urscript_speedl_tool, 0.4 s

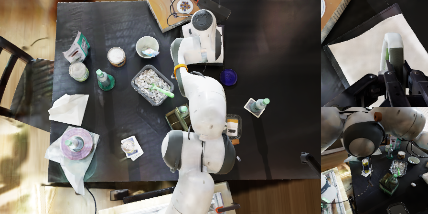R 212 1157 558, 22 93 31, 86 -3 -50, 15. Camera 1352, 0 98 18, 100 0 0

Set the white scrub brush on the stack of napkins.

speedl(in_tool([-0.014, 0.000, 0.037, 0.01, 0.01, -0.05]), a=5)
rq_move(255)
